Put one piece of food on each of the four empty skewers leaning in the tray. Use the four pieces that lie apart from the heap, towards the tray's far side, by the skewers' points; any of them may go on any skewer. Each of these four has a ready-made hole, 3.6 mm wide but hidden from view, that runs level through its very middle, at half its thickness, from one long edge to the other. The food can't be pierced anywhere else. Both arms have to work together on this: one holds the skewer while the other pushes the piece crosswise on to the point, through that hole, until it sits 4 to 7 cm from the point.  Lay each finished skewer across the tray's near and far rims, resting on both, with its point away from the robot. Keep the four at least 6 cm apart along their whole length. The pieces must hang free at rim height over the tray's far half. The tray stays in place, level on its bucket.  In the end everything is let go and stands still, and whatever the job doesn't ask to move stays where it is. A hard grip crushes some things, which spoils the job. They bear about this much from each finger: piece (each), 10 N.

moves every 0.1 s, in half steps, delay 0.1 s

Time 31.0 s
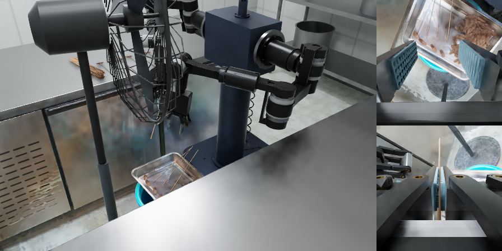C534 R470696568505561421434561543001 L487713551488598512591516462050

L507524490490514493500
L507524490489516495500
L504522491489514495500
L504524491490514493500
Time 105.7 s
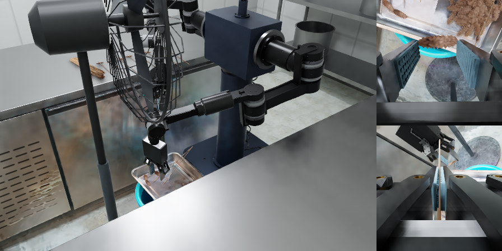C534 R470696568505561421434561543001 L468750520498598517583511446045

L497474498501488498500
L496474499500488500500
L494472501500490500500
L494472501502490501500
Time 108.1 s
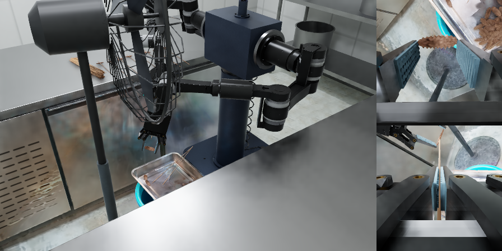C534 R470696568505561421434561543001 L460717524473596509596528498045

L501496506
L502498504
L501498503
L501498503
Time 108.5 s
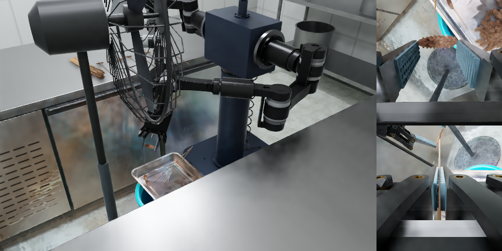C534 R470696568505561421434561543001 L460716525472596508596529498045

L499498504
L501498506
L502498504
L501498503
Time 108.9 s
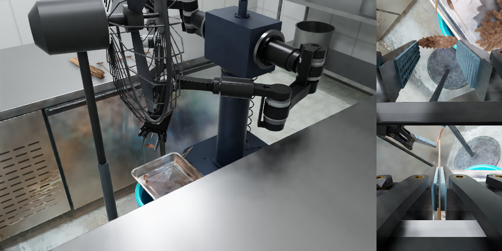C534 R470696568505561421434561543001 L460716526471595508596529498045

L499498504
L501498506
hold
hold
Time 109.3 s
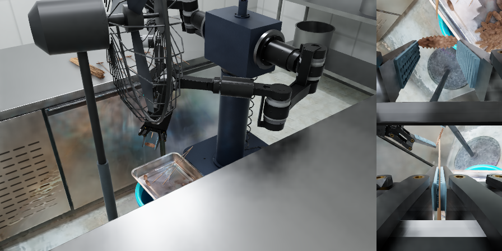C534 R470696568505561421434561543001 L460715527471595508596529498045

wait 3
L500494507499502502500
L500490514498504503500
L499494509
hold
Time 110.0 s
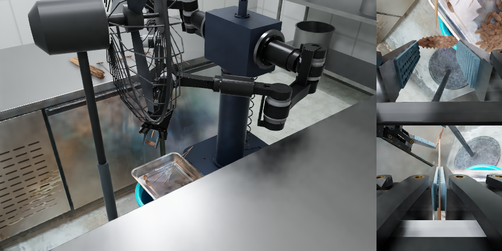C534 R470696568505561421434561543001 L461714529471595508595530496045

hold
hold
L499500502
L499500504
L499498504
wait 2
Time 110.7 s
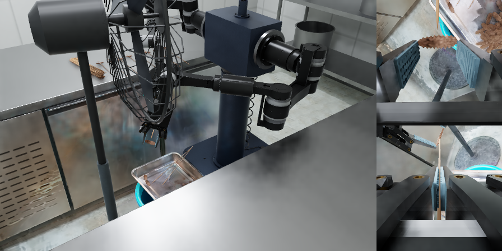C534 R470696568505561421434561543001 L460714529470595508595530496045

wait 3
L500496507
L503492514
L505492518
L505492518
